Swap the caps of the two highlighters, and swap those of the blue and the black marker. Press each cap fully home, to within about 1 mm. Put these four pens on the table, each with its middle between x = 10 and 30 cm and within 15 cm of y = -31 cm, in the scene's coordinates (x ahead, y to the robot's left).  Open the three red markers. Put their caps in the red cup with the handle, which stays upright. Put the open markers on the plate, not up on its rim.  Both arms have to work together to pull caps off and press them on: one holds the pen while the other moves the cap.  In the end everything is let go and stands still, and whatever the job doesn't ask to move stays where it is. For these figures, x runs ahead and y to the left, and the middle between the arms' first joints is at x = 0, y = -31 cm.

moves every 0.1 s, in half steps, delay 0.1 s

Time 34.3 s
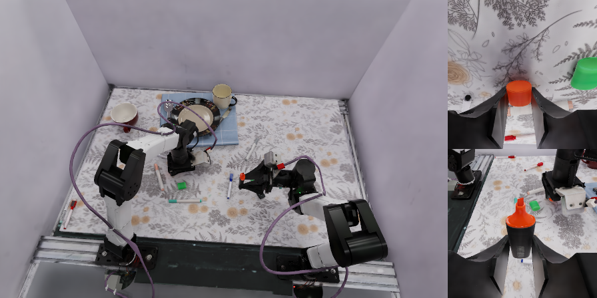C558 R514695342400500507507502600025 L452735369499600499514499401026

L500498498500498500518
L500496500500498500518
L500494500500500500516
L500494500
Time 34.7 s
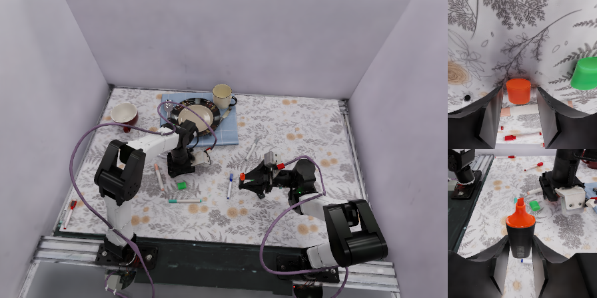C558 R514695342400500507507502600025 L452735369499600499514499401042

L498472494498498502500
L495452488494498502500
L503410488498496500500
L516372497506494498500
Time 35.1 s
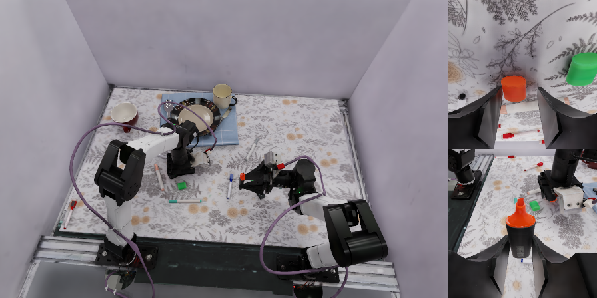C558 R514695342400500507507502600025 L451733367497600495514495401042

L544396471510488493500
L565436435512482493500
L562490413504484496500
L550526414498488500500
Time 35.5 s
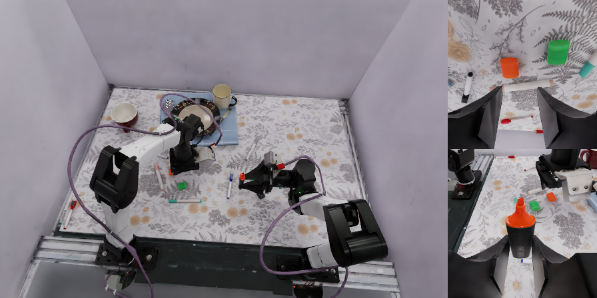C558 R514695342400500507507502600025 L460722360499600499515499401042

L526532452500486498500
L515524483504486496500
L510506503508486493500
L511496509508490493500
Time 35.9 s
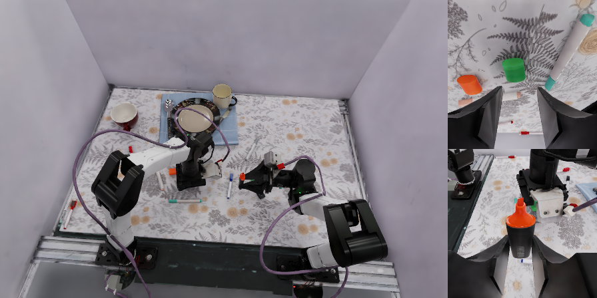C558 R514695342400500507507502600025 L462727352496600496516497401042

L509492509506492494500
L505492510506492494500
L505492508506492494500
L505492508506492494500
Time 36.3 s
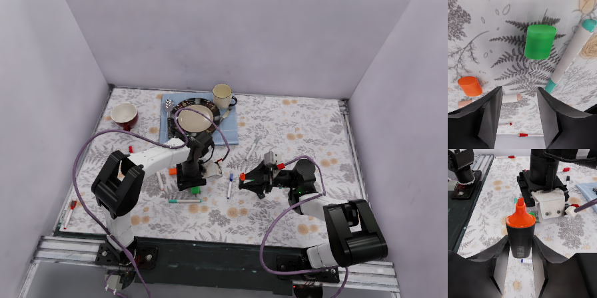C558 R514695342400500507507502600025 L463728353497600497517498402042

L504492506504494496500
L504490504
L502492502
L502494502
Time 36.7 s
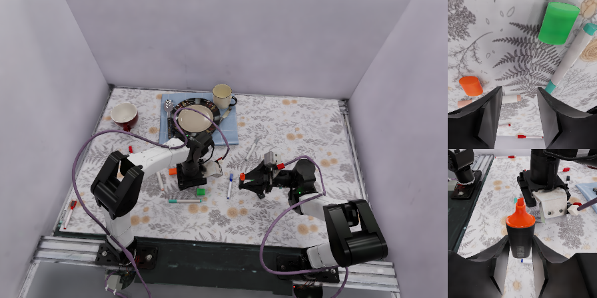C558 R514695342400500507507502600025 L463727353498600498520499402042

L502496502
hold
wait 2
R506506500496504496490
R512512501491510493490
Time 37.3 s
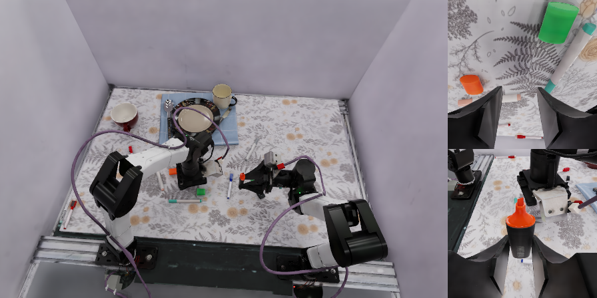C558 R515695341400501507507502600025 L463727353498600499520499402042

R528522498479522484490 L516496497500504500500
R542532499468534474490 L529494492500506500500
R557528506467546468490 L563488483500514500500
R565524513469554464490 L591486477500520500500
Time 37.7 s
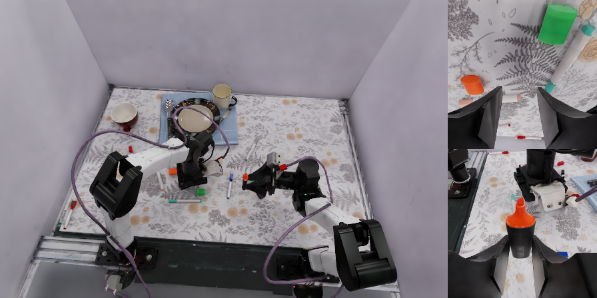C558 R520694340403510521522506597025 L468725353500600501517501401042

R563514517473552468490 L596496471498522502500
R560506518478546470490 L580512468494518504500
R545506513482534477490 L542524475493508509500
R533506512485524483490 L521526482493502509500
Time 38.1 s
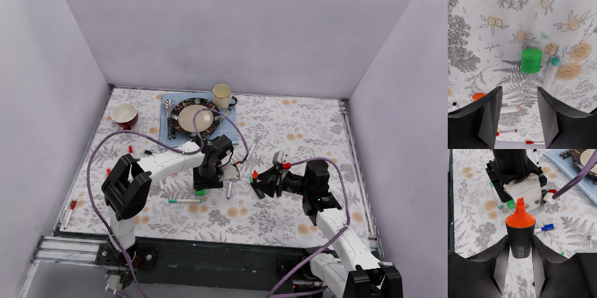C558 R527693342411523540543507590025 L481724350502600501507501400042

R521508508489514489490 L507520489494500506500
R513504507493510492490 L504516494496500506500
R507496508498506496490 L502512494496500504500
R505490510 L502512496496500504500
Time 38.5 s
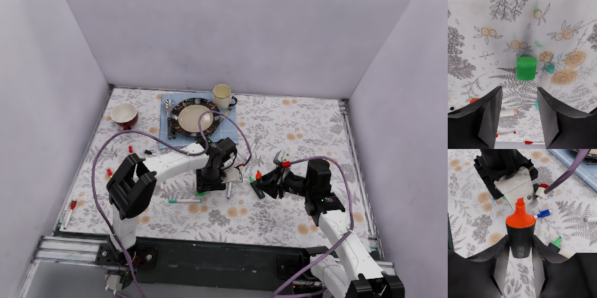C558 R529695342414528543547510588025 L481725350501600501508501400042

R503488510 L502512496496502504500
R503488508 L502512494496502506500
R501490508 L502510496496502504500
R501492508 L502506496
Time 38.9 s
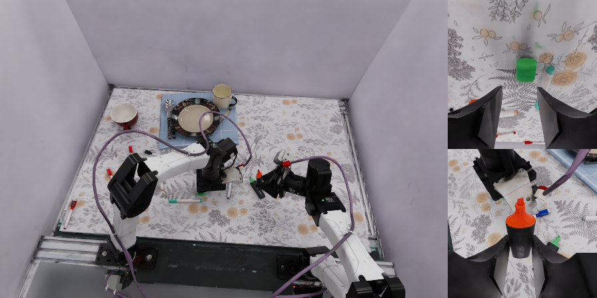C558 R529693342414528544547509588025 L481727349500600500508500400042

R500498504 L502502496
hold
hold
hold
